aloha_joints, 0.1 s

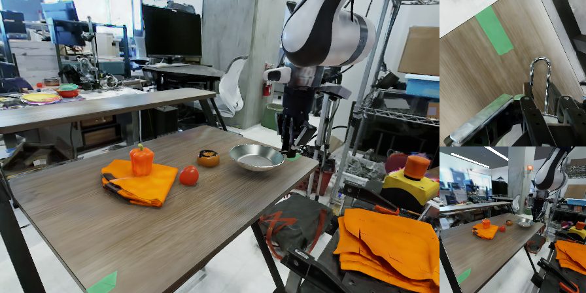R joints -15 29 -3 -126 3 156 -83, 527 -168 49, 1 0 -100, -89 46 -1, 24. Camera 257 421 300, 60 -70 -37, -74 -67 6
[-0.256, 0.504, -0.050, -2.193, 0.054, 2.718, -1.441, 0.27]

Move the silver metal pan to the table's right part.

[-0.306, 0.563, -0.055, -2.082, 0.051, 2.654, -1.492, 0.00]
